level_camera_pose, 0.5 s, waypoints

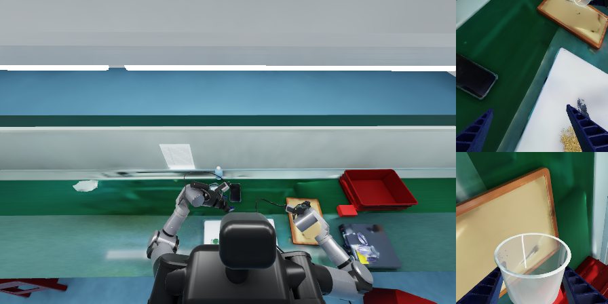R 486 1108 458, 26 82 51, 26 -57 78, 65. L 21 1025 468, 71 68 20, 48 -25 -84, 90. Camera 1230, 1 76 64, 100 -1 0
R621777364526582551526443578065 L505756367571568520548475416090

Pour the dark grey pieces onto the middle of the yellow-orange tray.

R589771372490576564559453565063
